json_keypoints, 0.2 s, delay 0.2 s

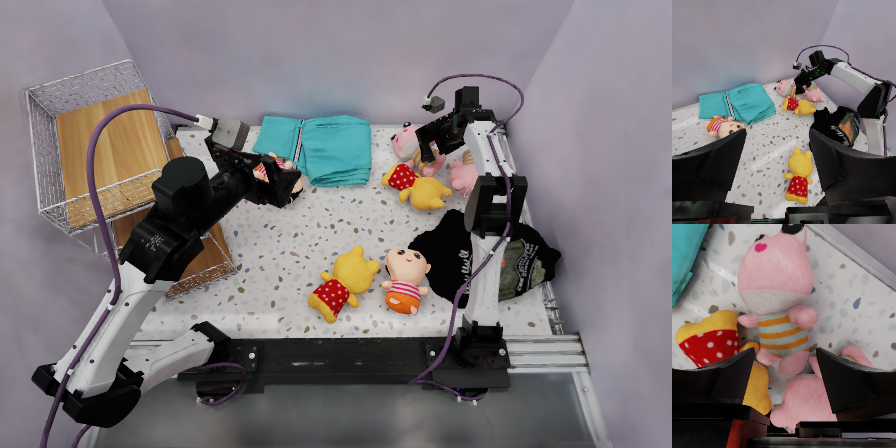R 574 -293 86, 48 28 -83, 51 -86 0, 88. L 270 119 429, 82 -55 -14, -52 -83 19, 89. Camera -150 6 980, 47 0 -88, -1 -100 -1
{"right": {"points": [515.7, -326.8, 185.0, 546.3, -246.3, 85.5, 601.5, -338.9, 85.9]}, "left": {"points": [171.2, 184.7, 445.9, 241.9, 73.7, 439.5, 298.5, 164.0, 419.0]}}

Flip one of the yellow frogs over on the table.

{"right": {"points": [514.2, -326.8, 205.5, 548.2, -245.1, 107.9, 603.7, -338.4, 109.6]}, "left": {"points": [171.2, 184.7, 445.9, 241.8, 73.7, 439.6, 298.5, 164.0, 419.1]}}
